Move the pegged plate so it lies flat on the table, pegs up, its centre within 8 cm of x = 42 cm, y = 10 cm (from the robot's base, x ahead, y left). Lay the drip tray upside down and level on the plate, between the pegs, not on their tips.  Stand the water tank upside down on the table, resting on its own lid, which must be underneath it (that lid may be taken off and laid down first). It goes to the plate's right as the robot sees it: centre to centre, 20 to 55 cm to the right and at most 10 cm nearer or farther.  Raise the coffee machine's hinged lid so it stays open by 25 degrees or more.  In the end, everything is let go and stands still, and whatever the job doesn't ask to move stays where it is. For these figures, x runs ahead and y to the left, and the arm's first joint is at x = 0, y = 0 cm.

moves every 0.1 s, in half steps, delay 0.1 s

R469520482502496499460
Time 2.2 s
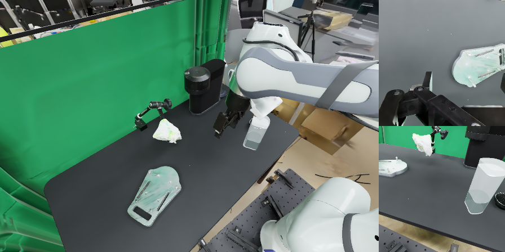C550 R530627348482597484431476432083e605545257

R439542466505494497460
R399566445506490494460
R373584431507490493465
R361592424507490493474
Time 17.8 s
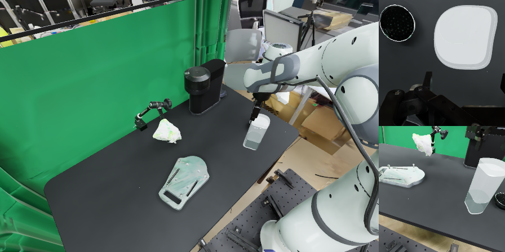C550 R580664405500600500460500408083e583543299

R521544496
R530528495
R536518493
R538512492
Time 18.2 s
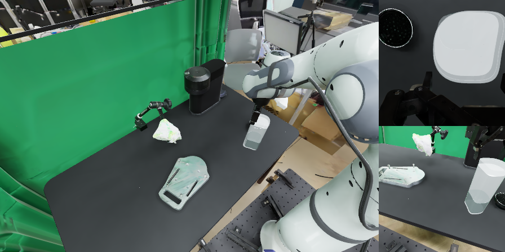C550 R582670404501600499460500409083e582544302

R529510493
R517508493
R507508496
R504506495
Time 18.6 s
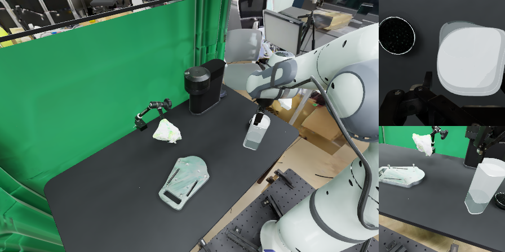C550 R586671404501600499459500409083e583544302

R505506497
R505506497
R503506498
R501504497
hold
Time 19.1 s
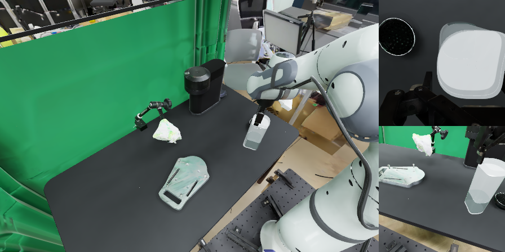C550 R586671403501600500459500409083e583544302

hold
hold
hold
hold
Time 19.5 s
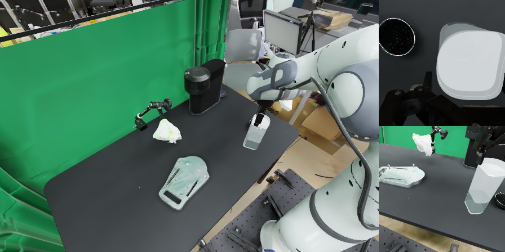C550 R586672403501600500460500408083e583544302

hold
hold
hold
R502498499500502500460
R502498499500502500460
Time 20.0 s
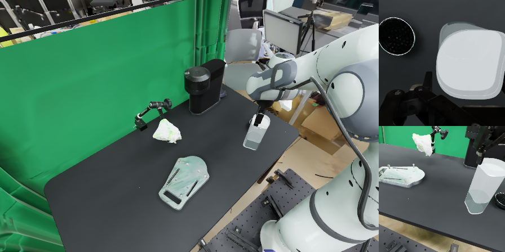C550 R586672403501600500460500408081e583544302

R500498500500502500460
R500500500500502500460
R500500500500502500460
R500500500500502500460
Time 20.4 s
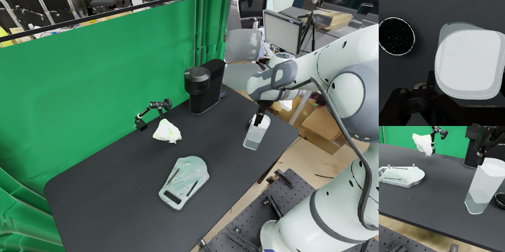C550 R586672403501600500460500408076e583544302

hold
hold
hold
hold
R497470499
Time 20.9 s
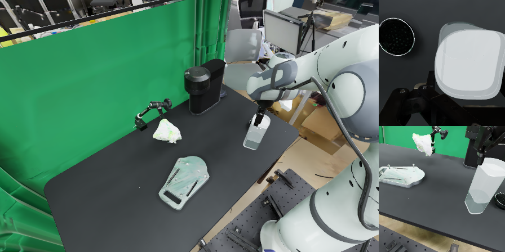C550 R586672403501600500459500409076e583544302

R492442498500498500490
R447436489499484498490
R406440478499470498490
R369476469498456497490
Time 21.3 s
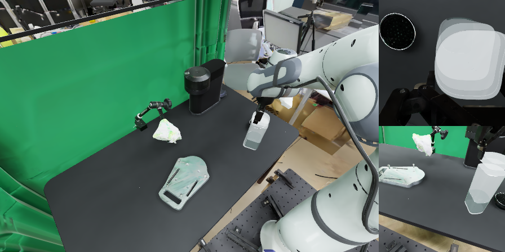C550 R582666403499600501461501408076e584543299

R350512462497446495490
R361562460496442493490
R376598465496438493490
R391628476498440494490
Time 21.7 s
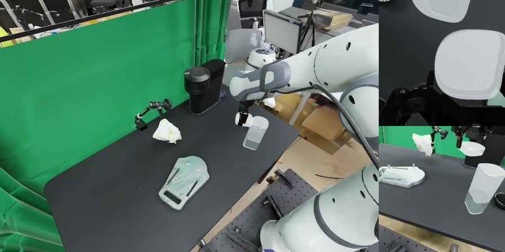C550 R559666398499600500483500401076e581542297

R398644484499440496490
R397652486499442498490
R396652488499444498490
R411640492499452498490
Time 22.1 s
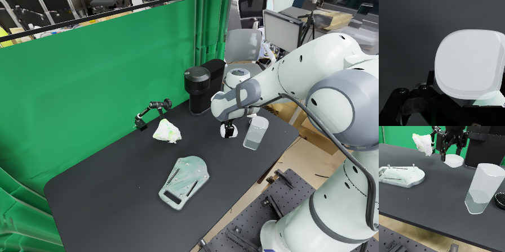C550 R542687393500600501514501401076e571547307

R424628498499458498490
R447618507499470498490
R463614513498478501490
R477606515498486501490
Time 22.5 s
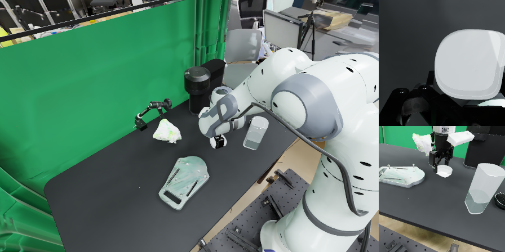C550 R533702390501600501529500404076e562553316

R486600514498490501490
R490586514498492501490
R492572513498494501490
R492550513499494503490
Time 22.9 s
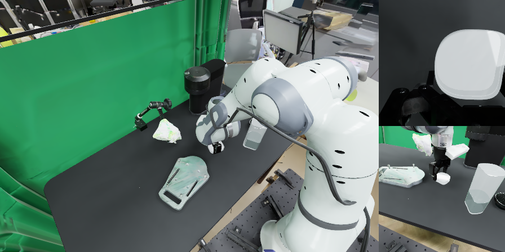C550 R532714391502600501532500405076e557559323

R491534511498494504490
R491520511498496504490
R491514511
R491512508
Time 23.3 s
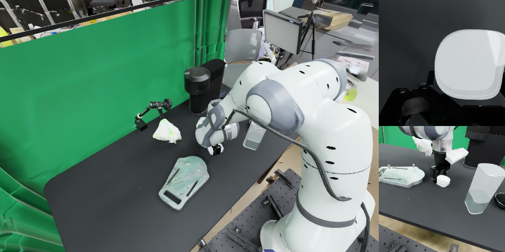C550 R532718391502600501532500405076e556562326

R492514506497494502490
R493514504
R497512502
R498508501
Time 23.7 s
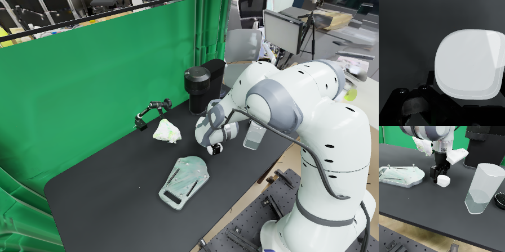C550 R531719392501600500534500406076e556563327

hold
hold
R501498494
R501498494
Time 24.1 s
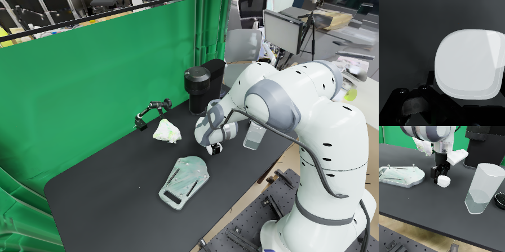C550 R531719393501600500534500406076e556564328

R501498494
R501498494
R502498496
R502498496
R502498496
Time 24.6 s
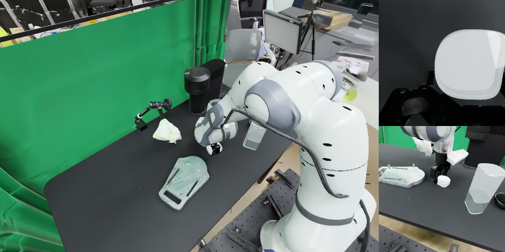C550 R531719393501600500534500406076e556564328

R502498496
R502498496
R502498496
R502500496
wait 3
R501500497502502499514
R501500497502502499507
R501500497502502499507
